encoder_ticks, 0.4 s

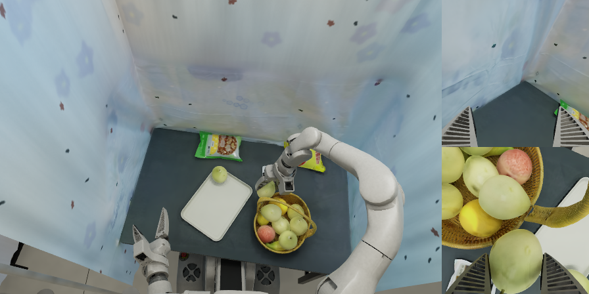R joints 45 -33 -139 -84 -18 52 26, 487 -135 149, -3 19 -98, -16 97 19, 77. L joints 155 -11 6 -164 -18 6 13, 306 318 236, 88 31 -37, 44 -83 34, 119. Camera -4 53 1374, 48 1 -87, 4 -100 1
2563,1668,470,1087,1841,2641,2348,77,3808,1925,2112,183,1841,2118,2197,119

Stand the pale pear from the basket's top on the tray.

2545,1817,567,1012,1768,2528,2409,66,3808,1925,2112,183,1841,2118,2197,119
